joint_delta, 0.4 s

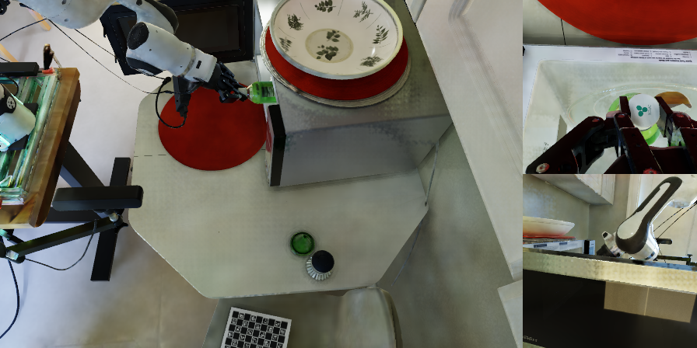R joints -23 35 29 -122 23 199 -39, 720 16 163, 68 10 -73, -15 99 0, 29. Camera 735 -716 1018, 3 47 -88, 100 -4 1

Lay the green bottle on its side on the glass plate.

R583652449700504527492471
